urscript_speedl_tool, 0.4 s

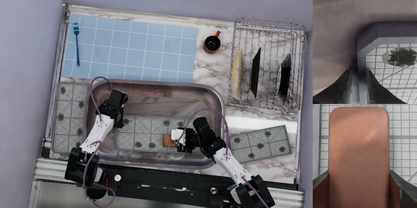R 87 1451 38, -81 59 2, 4 3 100, 51. L -182 1477 116, 0 100 7, 100 0 -5, 14. Camera 1505, 0 99 14, 100 0 0

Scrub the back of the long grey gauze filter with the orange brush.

speedl(in_tool([0.074, -0.020, 0.108, 0.00, 0.00, 0.00]), a=5) # right
rq_move(223) # right
speedl(in_tool([0.000, 0.001, -0.002, -0.01, 0.01, 0.01]), a=5) # left
rq_move(255) # left
